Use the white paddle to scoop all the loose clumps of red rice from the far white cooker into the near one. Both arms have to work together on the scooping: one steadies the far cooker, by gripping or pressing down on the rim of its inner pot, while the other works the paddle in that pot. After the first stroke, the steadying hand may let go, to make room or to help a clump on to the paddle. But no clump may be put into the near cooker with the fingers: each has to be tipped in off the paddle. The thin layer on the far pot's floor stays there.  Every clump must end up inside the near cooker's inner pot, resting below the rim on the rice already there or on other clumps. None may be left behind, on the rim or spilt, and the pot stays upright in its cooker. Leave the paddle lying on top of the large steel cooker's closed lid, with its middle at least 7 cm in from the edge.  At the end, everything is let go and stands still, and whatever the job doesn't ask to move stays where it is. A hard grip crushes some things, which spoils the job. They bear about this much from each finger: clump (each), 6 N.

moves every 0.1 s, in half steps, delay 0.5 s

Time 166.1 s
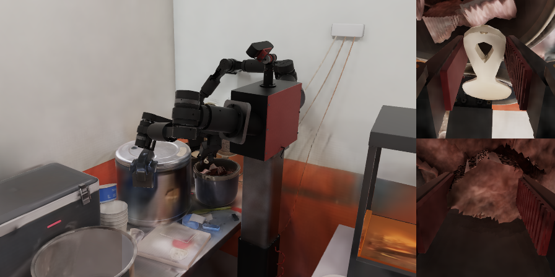C521 R484741766508599487595496532049e526587770 L493712716484573566407512465032e434626625

R497470505
R497470505
R495470505500498500500
R497472505
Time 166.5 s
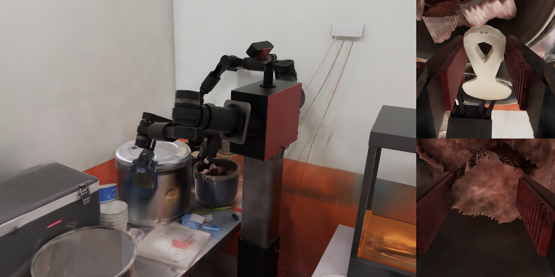C521 R484736766508599487595496532049e527583770 L493712716484573566407512465032e434626625

R497482504 Le499510496
R495482503 Le499510494
R493476503
R491472502
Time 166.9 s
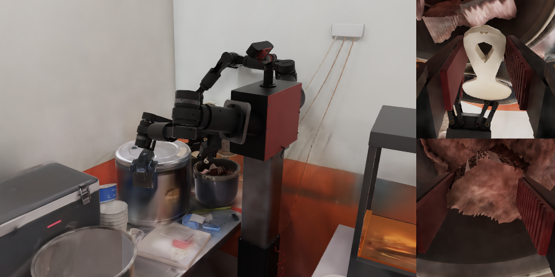C521 R483730767509599487595496532049e528579770 L493712716484573566407512465032e434626625

R491472502
R491470502500498500500
R492470500
R488474498
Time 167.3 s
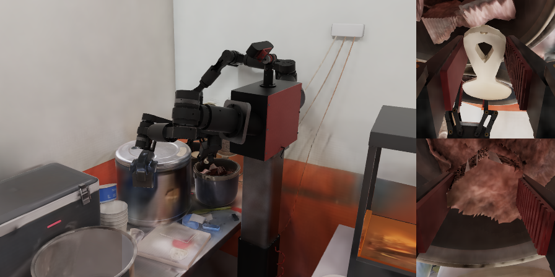C521 R482725768509599487594496533049e529576770 L492713715484573566407511465032e434627625

R485476493
R486476491
R486476491
R486476491500498500500
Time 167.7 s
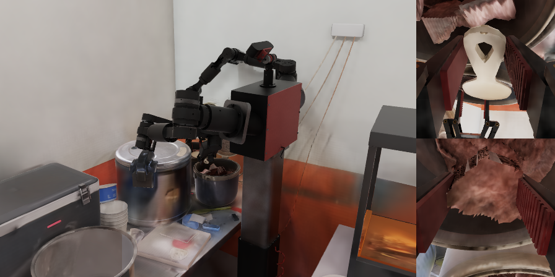C521 R481720768509599487594496533049e530573770 L492713715484573566407512465032e434627625

R486476491
R489484494
R489484494
R488480491
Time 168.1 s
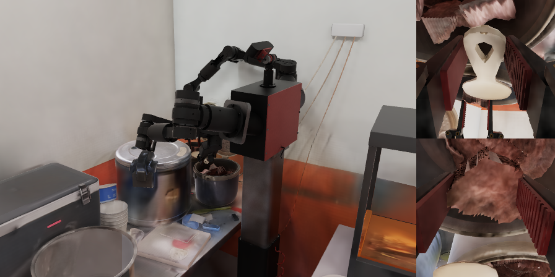C521 R479715767509599487594496533049e530571768 L492713715484573566407511465032e434627625

R484476488
R484476488
R484476488500498500500 Le499510496
R484476488 Le499512494
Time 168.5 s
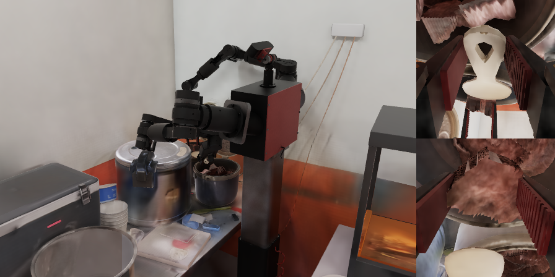C521 R477711766509599487594495534049e530569767 L492713715484573566407511465032e434627625

R489484494
R495494497 L494500511
L490500520
L488500526
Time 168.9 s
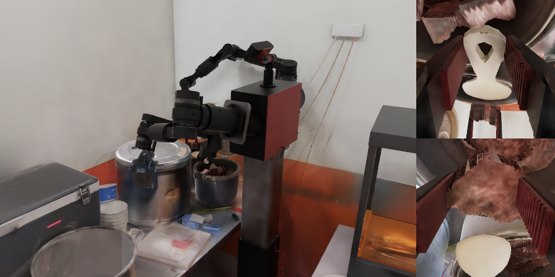C521 R474706764510599488594495534049e529568765 L492713716484573566407511465032e434627624

L488500528
L486500526
L486498526
L488500526
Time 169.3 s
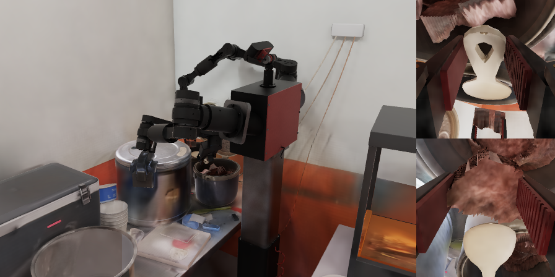C521 R472704763510599488594495535049e529567764 L492713717484573566407511465032e434628624

R501500496 L488500526
R503500496 L488500526
R503502495 L488500526
R503502496 L489500524
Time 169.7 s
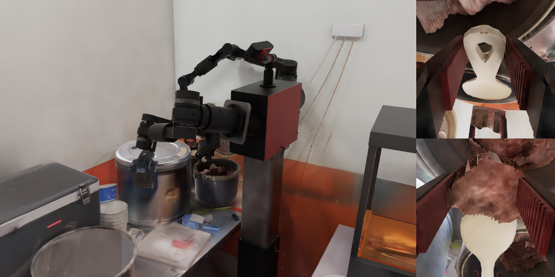C521 R472704763510599488594495535049e529567764 L489713722484573566407511465032e434627625

R502502498 L490500520
R502500498 L490500516
R502500498 L492498517
L493496515
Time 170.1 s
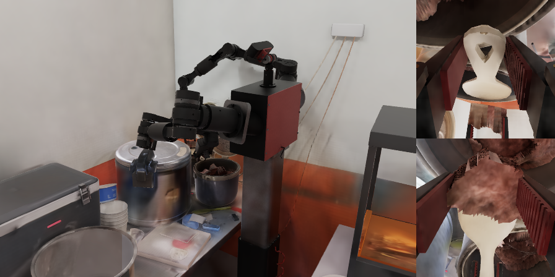C521 R472704762510599488594495535049e529567763 L487713728484573566407511465032e434626625

L493496513
L493498513
L495498513
L496498509
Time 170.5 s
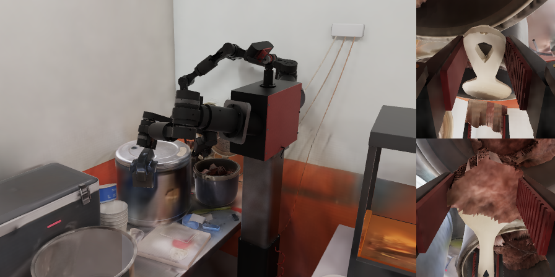C521 R473704761510599487594495535049e529567763 L485713732484573566407511465032e435625626

L496500507
L496500507
L496500507
L496500507
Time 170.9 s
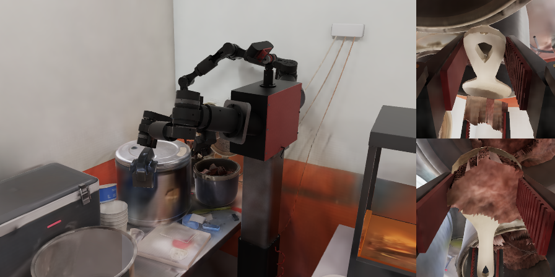C521 R473704761510599487594495535049e529566763 L484712735484573566407511465032e435624627

L497498505
L497498505
L497500504
L497500504
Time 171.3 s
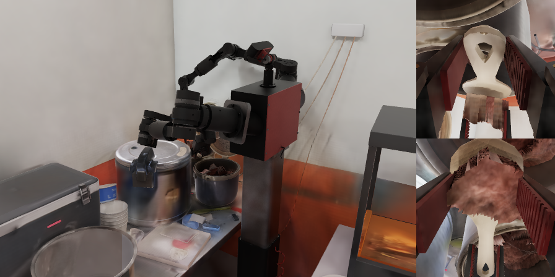C521 R473704761510599487594495535049e529566763 L483712736484573566407511465032e436623627

L497500504
L499500504
L499500504
L497500504
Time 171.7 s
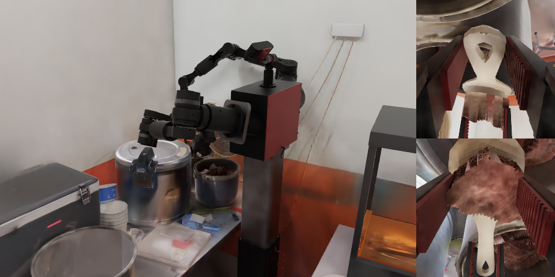C521 R473704761510599487594495535049e529566763 L482712738484573566407511465032e436623627

L497500504
L497500504
L497500504
L499500504
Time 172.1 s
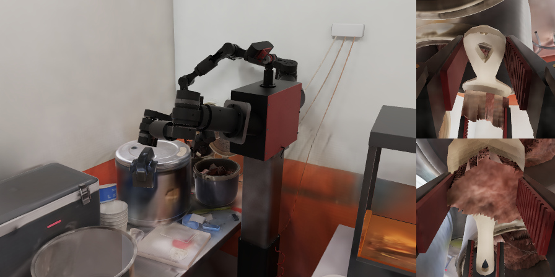C521 R473704761510599487594495535049e529566763 L482711738484573566407511465032e436623627

hold
hold
hold
hold
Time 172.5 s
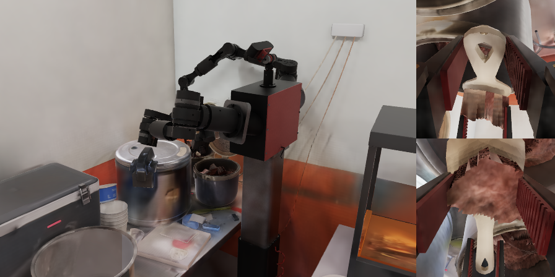C521 R473704761510599487594495535049e529566763 L481711739484573566407511465032e436623628

hold
hold
hold
R500498500500500500520
R500496500500500500520
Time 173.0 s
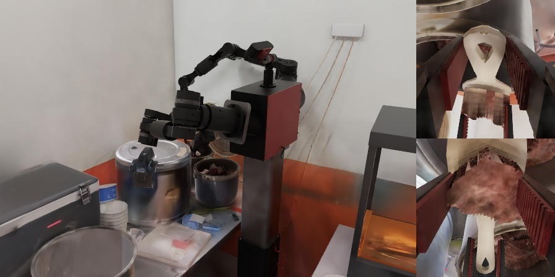C521 R473704761510599487594495535049e529566763 L481711740484573566407512465032e436623628

R498484500500500500516
R500474500500500500505
R500476500
R500476500
R500474500
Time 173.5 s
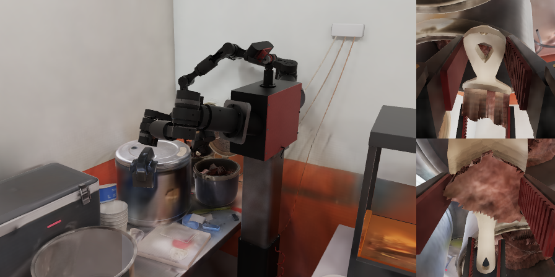C521 R473704761510599487594495535059e529566763 L481711740484573566407512465032e436623628

R500472502
R500480502
R500492500 L504498491498502500490
L510498480
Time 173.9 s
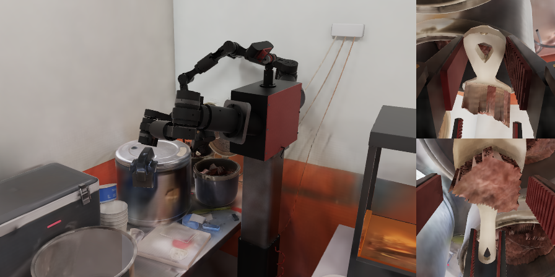C521 R472699760509599487594496535068e530563763 L481711740484573566407512465032e436623628

L513496476496502499490
L514496474496504499490
L514496474
L512496474498504500490
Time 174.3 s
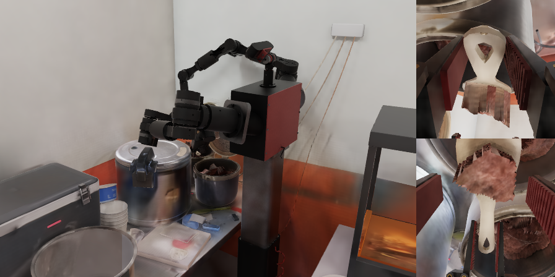C521 R472695760509599487594496535068e531561763 L482711740484573566407511466032e436623628

L511498478
L510498480498502500490
L513496476496502499490
L514496474496504497490
